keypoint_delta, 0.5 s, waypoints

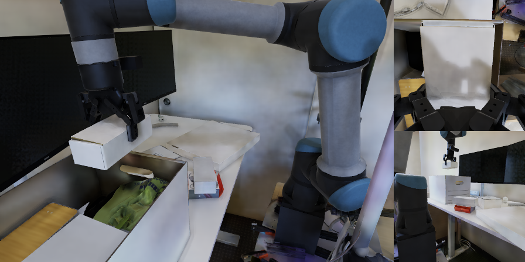R -173 221 465, 9 100 -3, 93 -9 -35, 76. Camera 588, 0 41 91, 100 0 0

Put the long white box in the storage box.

R501591492505500499496501502
